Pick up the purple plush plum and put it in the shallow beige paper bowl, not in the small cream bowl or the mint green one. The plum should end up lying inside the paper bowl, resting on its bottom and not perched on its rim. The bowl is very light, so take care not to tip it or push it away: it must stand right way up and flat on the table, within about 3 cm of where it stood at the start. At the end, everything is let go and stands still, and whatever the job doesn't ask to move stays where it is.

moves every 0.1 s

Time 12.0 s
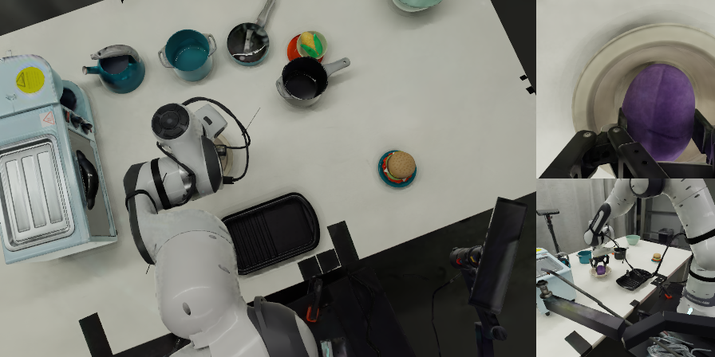C582 R455766298501600500400501502062e485632206

R498490503500500502522
R499473502500500501513
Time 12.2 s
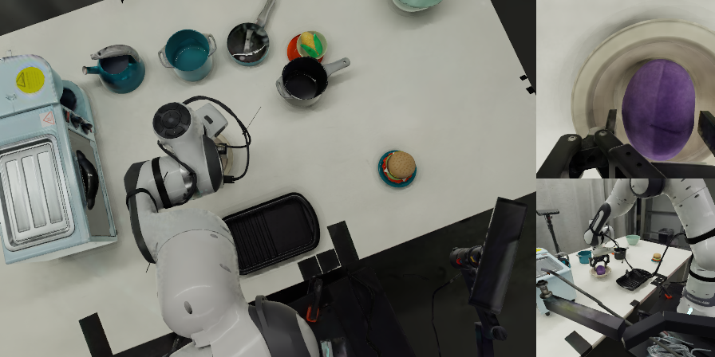C582 R455765299501600500400501503077e486632206

R499458499500499501505
R500439495499499501508
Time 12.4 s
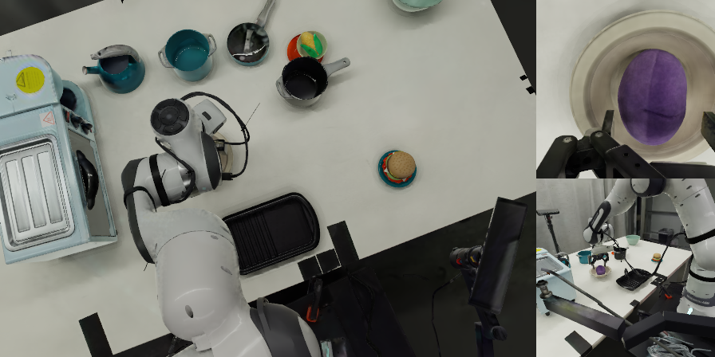C582 R454760301500600501400500503079e486631205

R503425492499499500509
R505433491498499499509
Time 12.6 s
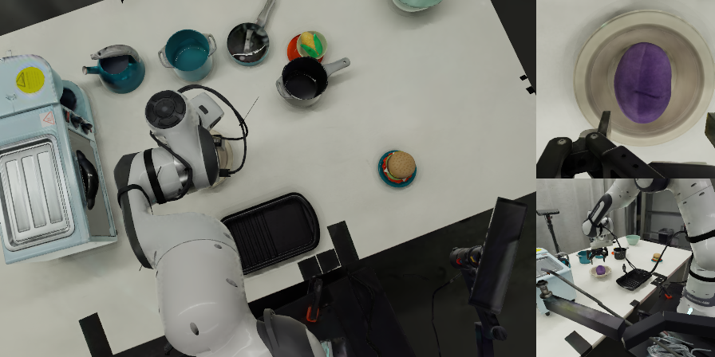C582 R453751301498600501400498503086e488627202

R507447490
R508469490
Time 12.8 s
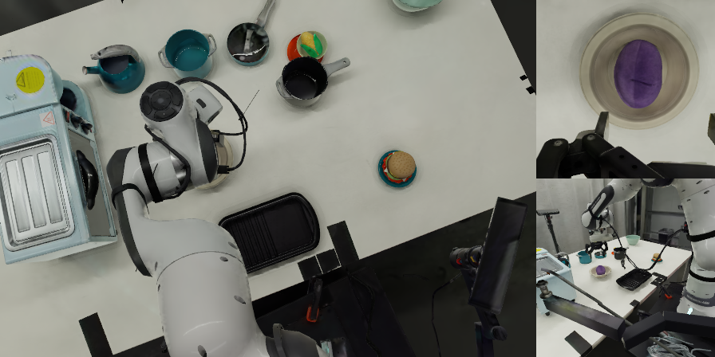C582 R453742301497600501400497503088e490624199

R508486490499500497500
R508496491499500497500
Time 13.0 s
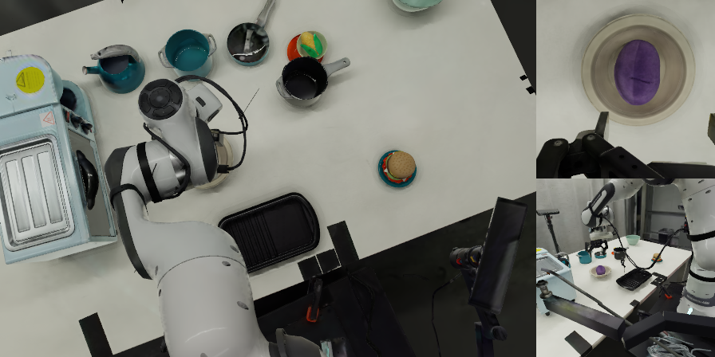C582 R453740301497600501400497503088e491623198

R508498491499500496500
R508498491499500496500
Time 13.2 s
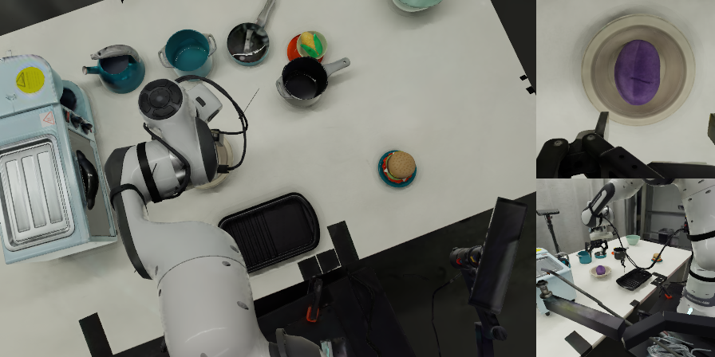C582 R453740301497600501400497502088e491623198

R508498491499500496500
R506498492
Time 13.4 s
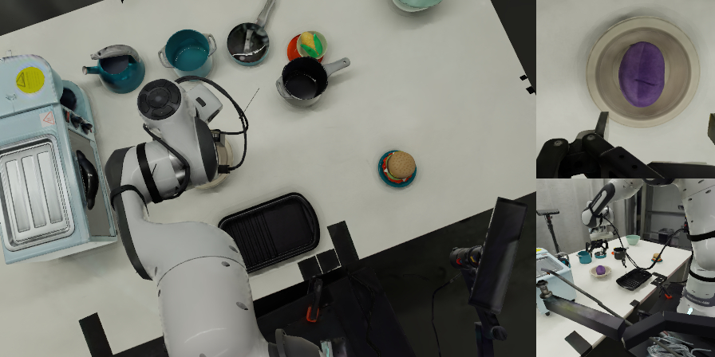C582 R454741300499600500400499502088e491623198

R504497493
R502497495
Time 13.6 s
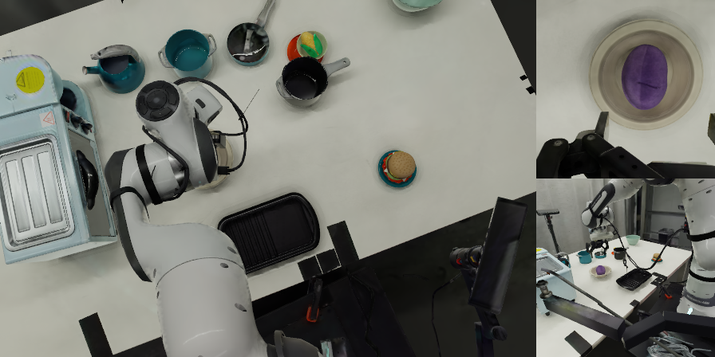C582 R455741300500600500400500502088e491623198

R501497496
R501497498
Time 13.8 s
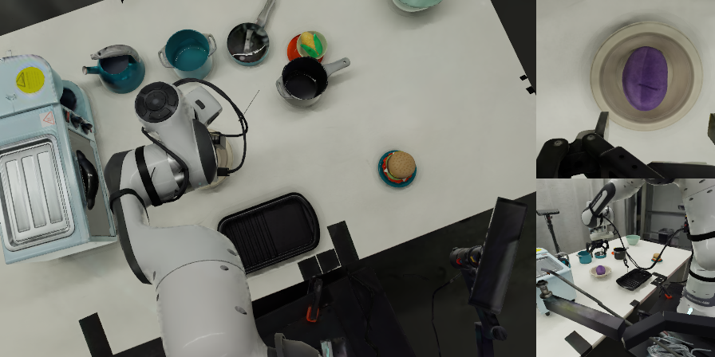C582 R455740299501600500400501502088e491622197

hold
hold
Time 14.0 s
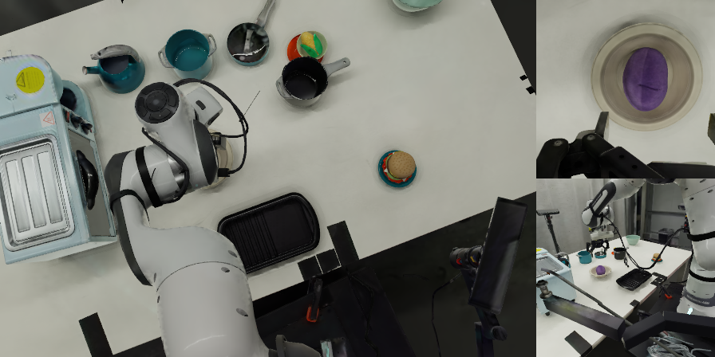C582 R455740299500600500400500503088e491622197

hold
hold
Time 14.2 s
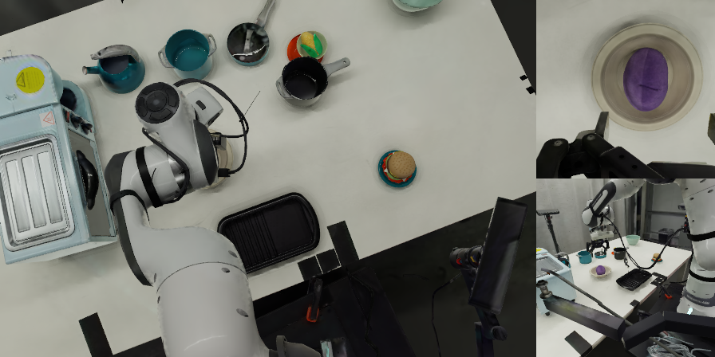C582 R455740299500600500400500503088e491622197

hold
hold
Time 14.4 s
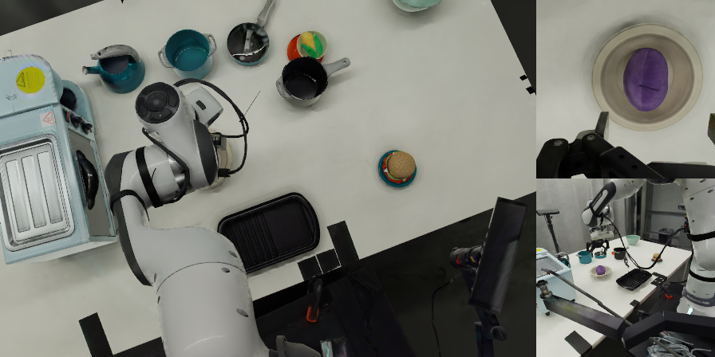C582 R455740299500600500400500503088e491622197

hold
hold
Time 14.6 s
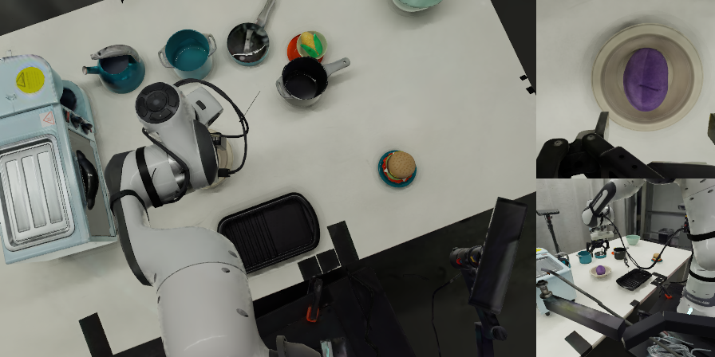C582 R455740299500600500400500503088e491622197

hold
hold
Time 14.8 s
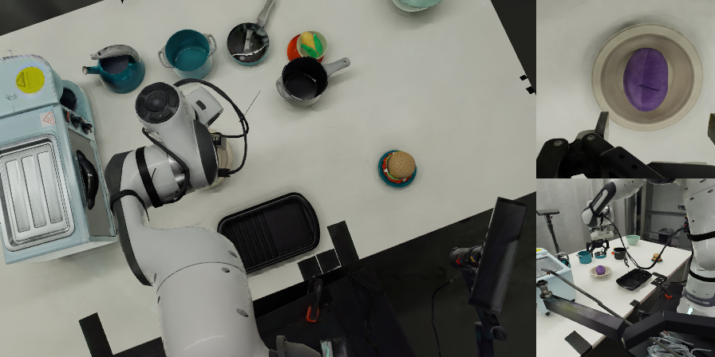C582 R455740299500600500400500503088e491622197

hold
hold
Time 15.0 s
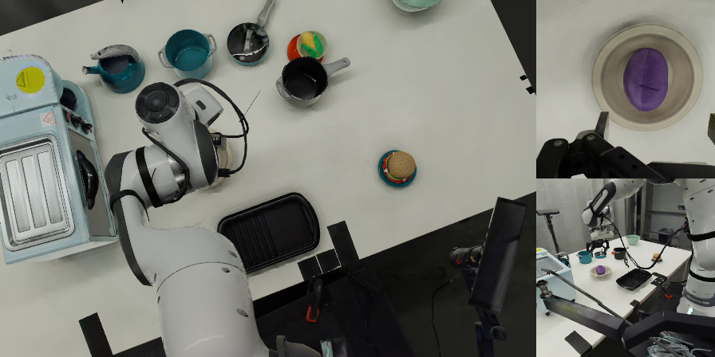C582 R455740299500600500400500503088e491622197

hold
hold
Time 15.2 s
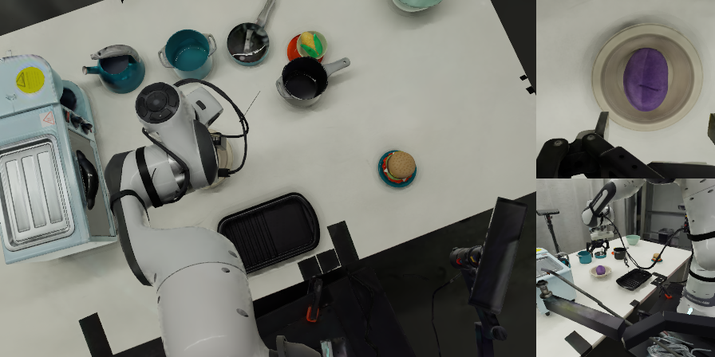C582 R455740299500600500400500503088e491622197

done
